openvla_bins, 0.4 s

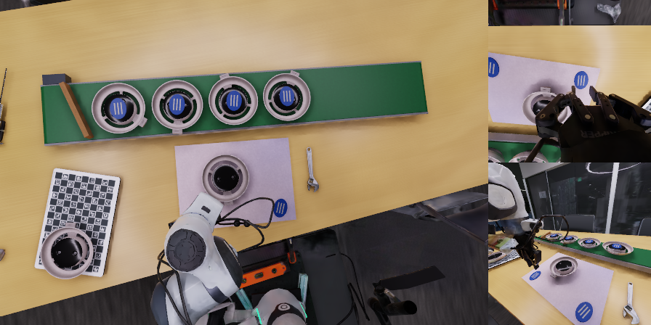R -138 160 807, -11 3 99, -97 21 -12, 40. Camera 893, 9 -6 -99

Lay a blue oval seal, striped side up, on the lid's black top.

127 129 143 129 129 128 116
